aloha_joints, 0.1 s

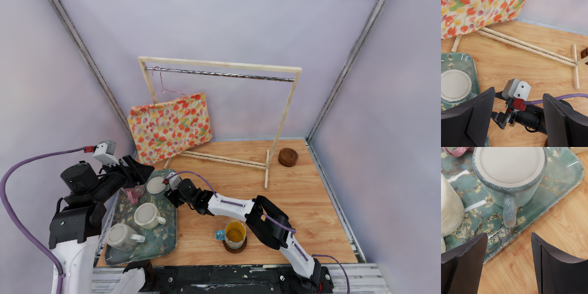R joints 59 130 96 9 -1 0, 321 240 109, 45 79 -42, 87 -50 0, 51. L joints 10 55 75 -39 26 -15, 286 275 381, 92 -28 -29, -16 -91 39, 56. Camera -55 1 873, 66 1 -75, -1 -100 -3
[0.175, 0.957, 1.308, -0.684, 0.446, -0.256, 0.63, 1.034, 2.271, 1.678, 0.160, -0.010, -0.004, 0.57]

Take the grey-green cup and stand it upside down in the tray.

done
